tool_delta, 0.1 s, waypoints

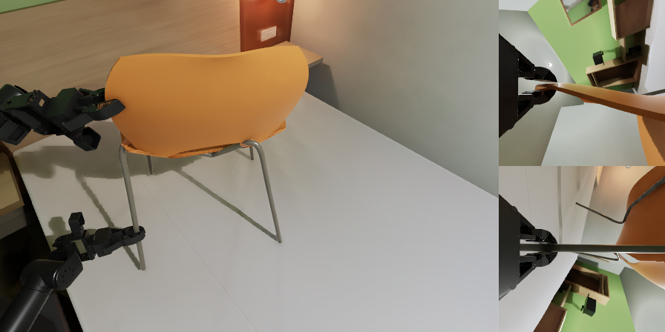R -369 849 469, 96 3 28, 28 -30 -91, 14. L -273 327 484, 96 -26 -10, 4 -22 97, 14. Camera 1042, 0 73 68, 100 0 0

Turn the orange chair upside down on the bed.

R523504511499500501486 L485540504500500501486
